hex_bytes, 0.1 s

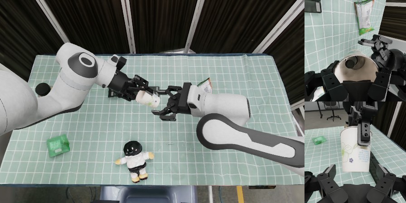R 10 660 261, -86 45 24, 28 1 96, 80. L -34 637 278, 79 57 -23, 60 -79 11, 63. Camera 839, -1 93 37, 100 1 0

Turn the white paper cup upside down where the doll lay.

8007FF81080C7F98000F1800800800800800800423
